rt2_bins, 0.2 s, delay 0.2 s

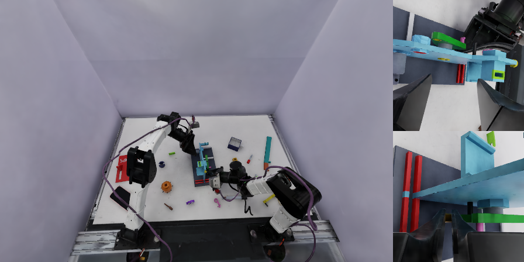R 287 -36 55, 26 90 -36, 74 6 67, 10. L 373 36 156, -26 -84 -48, -78 -12 62, 59. Camera -55 41 878, 62 -2 -79, -4 -100 0

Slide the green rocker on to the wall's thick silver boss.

0 128 130 129 128 128 128 255 128 128 128 128 128 128 93
